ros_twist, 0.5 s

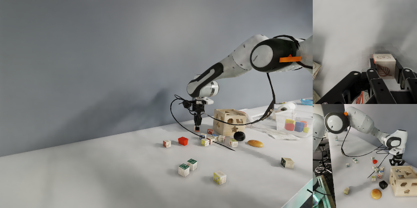R 671 -257 26, 0 0 -100, 70 -72 0, 30. Camera 142 590 372, 73 -66 -19, -67 -74 1

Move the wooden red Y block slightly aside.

twist: {linear: {x: 0.000, y: -0.001, z: 0.001}, angular: {x: 0.00, y: 0.00, z: 0.00}}
gripper: {position: 0.000}
